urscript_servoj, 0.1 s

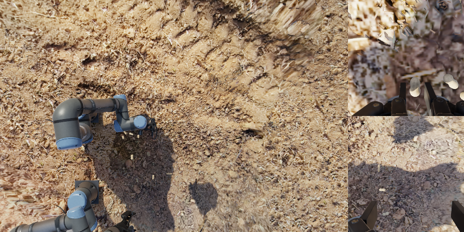R joints -72 -55 -112 -76 83 16, 379 -329 456, 47 3 -88, 1 -100 -2, 87. L joints -82 -98 -137 -40 85 12, 374 177 33, -8 -11 -99, -6 -99 12, 24. Camera 562 250 1991, 2 0 -100, 100 0 2
servoj([-1.2482, -0.9595, -1.9507, -1.3302, 1.4473, 0.2775]) # right
rq_move(1) # right
servoj([-1.4251, -1.7151, -2.3995, -0.6929, 1.4771, 0.2029]) # left
rq_move(185) # left

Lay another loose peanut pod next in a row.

servoj([-1.4209, -1.7229, -2.4029, -0.6834, 1.4676, 0.2081]) # left
rq_move(184) # left
